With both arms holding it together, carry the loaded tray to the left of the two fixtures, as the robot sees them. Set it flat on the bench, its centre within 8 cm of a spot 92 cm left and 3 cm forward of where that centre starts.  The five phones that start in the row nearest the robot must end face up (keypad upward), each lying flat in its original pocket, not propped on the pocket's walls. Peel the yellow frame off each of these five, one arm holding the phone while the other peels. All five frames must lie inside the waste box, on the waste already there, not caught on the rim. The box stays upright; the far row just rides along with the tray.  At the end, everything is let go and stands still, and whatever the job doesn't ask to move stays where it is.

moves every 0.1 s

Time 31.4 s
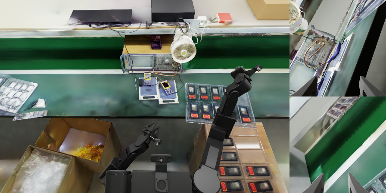C556 R634696430528532590568559458028e613748353 L514763374561493579539589477050e427809307

R536517481493493494500 L520503504504504504500
R534518482493493494500e537505467 L519504504504503505500
R534521480493494494500e538505464 L521504503504504505500e505495518
R535523477492495492500 L519502504504504505500e504495518
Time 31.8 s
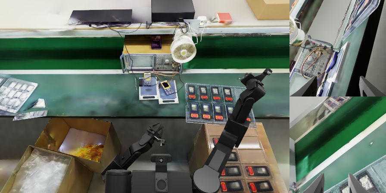C556 R648703422520539590579547462028e627750340 L522765375566493575532593480050e429808312

R527525479492493494500 L519503504504504505500
R518517486495496497500 L512502504503502503500
R519517483495497498500e524499469 L514502502502503503500
R516522481494494496500e528499461 L515502503504503504500
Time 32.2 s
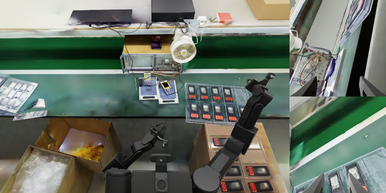C556 R651709418511543589584544468028e634752331 L526766375569494572527595482050e431807316

R529530473491497492500 L519501503504504505500
R515519483494496496500 L514502503502503503500
R511518484495496498500e516497470 L514500503503503503500
R510523480494494497500e520495461 L516502503504503504500
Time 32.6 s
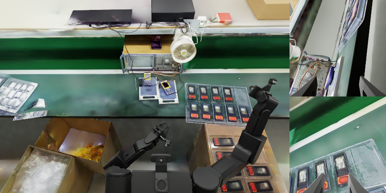C556 R658719409508551586590534472028e642752316 L533767375573495568520597485050e433805321

R522533471490497493500 L520501503505504505500
R511520482495497497500 L513501503503502503500
R508518484496497498500e512492469 L513502503503502503500
R507522479494494497500e515487460 L516503503503503504500
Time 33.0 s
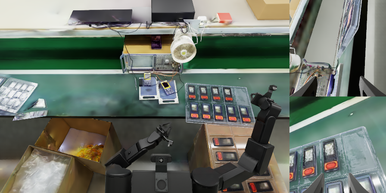C556 R662729402504557582593529475028e647751303 L538768376576496565515598489050e435804324

R518530470490496493500 L520502503504504505500
R509519482495497497500 L514500503504503504500
R507519484496497498500 L514502503503503504500
R507522479495494497500e509482466 L516503503503503504500
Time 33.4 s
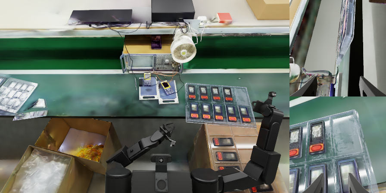C556 R664739395500563578595523481028e651749292 L543769376579497562509599492050e438802329

R513527475493496496500e510476461 L519502503504504504500
R515518479492499494500 L514501502503503503500
R506513486496497498500 L511502503502502503500
R505513487497496499500 L511501502503502503500
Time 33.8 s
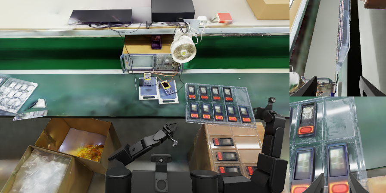C556 R667747388500569573597516484028e653744282 L548770377581499559505600495050e440801332

R508515486496498499500e502488484 L511500502503502503500
R507509489497499499500e502486487 L509500502502502502500
R509507489496500497500 L507499502502501502500
R506505493498499499500 L507500502
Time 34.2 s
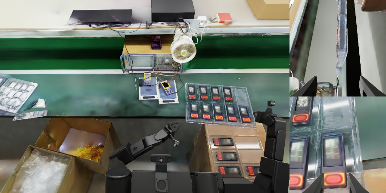C556 R668750384499571570598514487028e653741277 L551771377582500557502600497050e441800334

R505507493 L507498501502501501500
R506507494498500500500 L506499502
R505508494e501493494 L505499503502501502500
R505510494498500500500e501492493 L506499502502501502500
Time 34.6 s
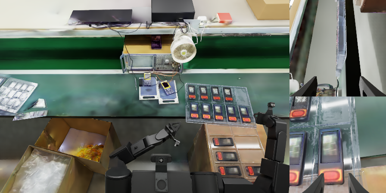C556 R669754382498573569598514488028e653741276 L552771377582501557501600498050e442799335

R504507494497499499500 L505498501
R504497498 L504499500
R504496498 L503499501
R503497498 L502499501
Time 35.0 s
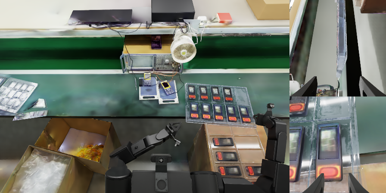C556 R670754381498573568598513489028e653740275 L552771377583501556500600498050e443799336

R503498499 L503499501
R503500499 L502499501
R502499499
hold
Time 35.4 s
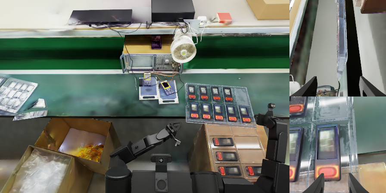C556 R670754381499573568598513488028e653740275 L553771377583501556500600499050e444798337

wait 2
R506511509500500503500 L511504508
R512521517500500505500 L522508515
R518525518499502505500 L527511518
R517522517500502506500 L522509517
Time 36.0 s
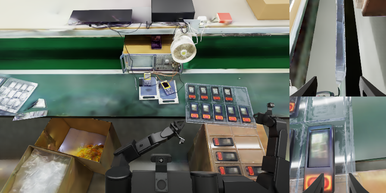C556 R674760386495574567598517489028e653737279 L560772381583500556501600500050e449798339

R512522518501501506500 L517507515
R506528517500501506500 L514503512
R503523513500501505500 L511502508
R501515509 L509501508
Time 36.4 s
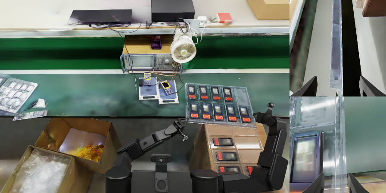C556 R678767391491572569597523488028e652743286 L567774386583501556500600499050e456797342

R499511508 L508501508
R496511507 L508501506
R495511508 L507501505
R496510507 L507501504
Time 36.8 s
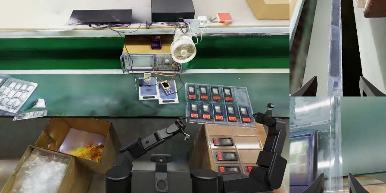C556 R679770391491572568596523488028e652745288 L570774388583501556500600499050e458796343

R495510507 L506500505
R495510507 L507500504
R495509507 L505500504e501493507
R495507506 L502501502e499494506
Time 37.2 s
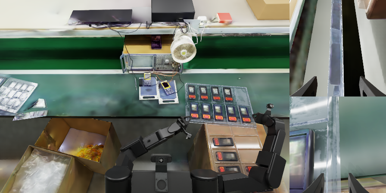C556 R679772392491573568596523487028e652746288 L572773390583500556500600500050e460794344

R495504506
R495503506 L498503501
R495503506 L498503501
R494504505 L497504501
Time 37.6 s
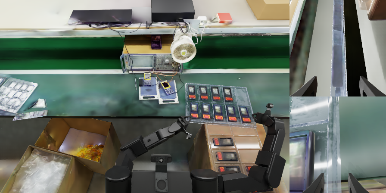C556 R679772393491572569596524488028e652746289 L573773390583500556500600500050e460793345

R495504504 L498503501
R497502502
R498500501 L499502500
hold
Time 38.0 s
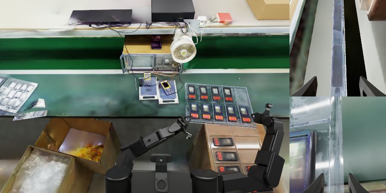C556 R678773393490572568596524488028e651747289 L573773390583500555500600500050e460793345

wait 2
R499499500
R498499500
R497499500
R498499500500499500473 L499500501501500500460
R499500499500500500473 L499500501500500500460
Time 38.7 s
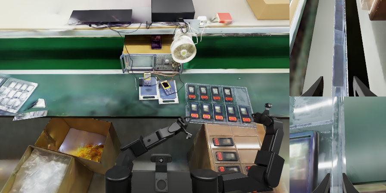C556 R678773394490572569596524489011e651747289 L573773390583500556501600500025e460793345

R501500499500500500487 L500502500500499501466
R501500499500500500492 L500500500500500500486
R501500499500500500492 L501499499501500499486
R501500499500500500492 L500499500501500500486
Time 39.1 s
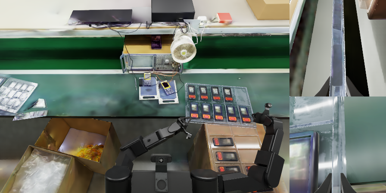C556 R678773394490572569596524489009e651747290 L572773390583500556500600500015e460793346

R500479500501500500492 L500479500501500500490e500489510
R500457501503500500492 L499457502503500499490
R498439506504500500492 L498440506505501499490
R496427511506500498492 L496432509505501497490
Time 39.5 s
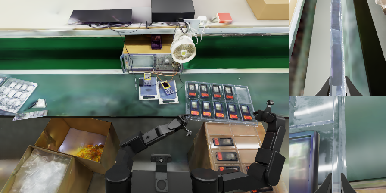C556 R677762395489573567596526488005e651745292 L571764392583503556496600499014e460787351

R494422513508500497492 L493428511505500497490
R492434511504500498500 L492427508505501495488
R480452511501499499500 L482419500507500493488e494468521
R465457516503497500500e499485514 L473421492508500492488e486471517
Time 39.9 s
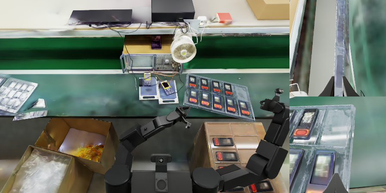C556 R672737399490569572596526488000e651740298 L566744396582503557497600500005e460778358

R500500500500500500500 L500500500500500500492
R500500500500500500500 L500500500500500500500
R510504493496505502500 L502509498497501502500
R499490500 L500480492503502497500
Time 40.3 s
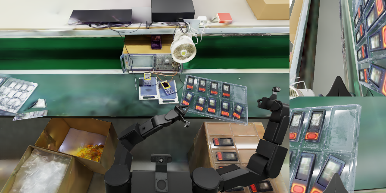C556 R670737400489569571596527488000e651738299 L565743396582503557496600500000e458776359

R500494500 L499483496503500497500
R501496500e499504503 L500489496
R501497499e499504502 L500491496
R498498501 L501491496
